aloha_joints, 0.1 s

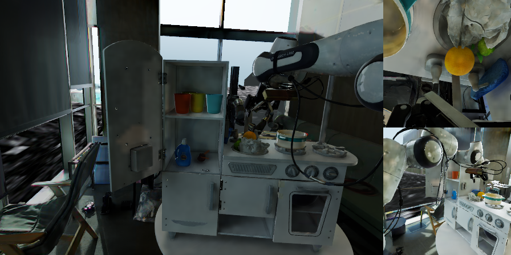R joints -11 26 -5 -70 3 124 -2, 782 -200 151, 45 -10 -89, 24 97 1, 89. Camera 27 482 313, 88 -42 -22, -43 -90 3
[-0.187, 0.457, -0.085, -1.225, 0.045, 2.166, -0.039, 1.00]

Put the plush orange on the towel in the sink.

[-0.186, 0.439, -0.085, -1.248, 0.039, 2.178, -0.038, 1.00]
